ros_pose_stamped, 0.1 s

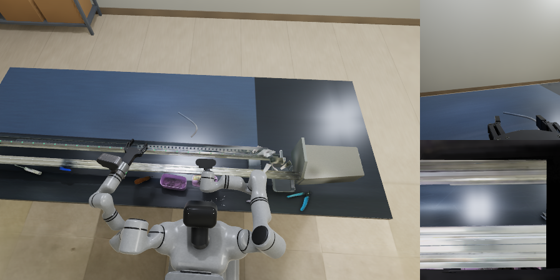R 335 -10 19, 30 0 -95, -1 -100 -1, 10. L 427 337 269, 93 -23 -27, -24 -97 2, 66. Camera -95 -34 1325, 47 2 -88, 5 -100 0
right_pose: {position: {x: 0.3354, y: -0.0101, z: 0.0194}, orientation: {x: -0.989, y: 0.007, z: -0.150, w: 0.002}}
right_gripper: {position: 0.0099}
left_pose: {position: {x: 0.4270, y: 0.3375, z: 0.2688}, orientation: {x: 0.792, y: -0.091, z: 0.598, w: 0.079}}
left_gripper: {position: 0.0656}

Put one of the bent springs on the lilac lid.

right_pose: {position: {x: 0.3343, y: -0.0114, z: 0.0248}, orientation: {x: -0.989, y: 0.012, z: -0.150, w: 0.001}}
right_gripper: {position: 0.0176}
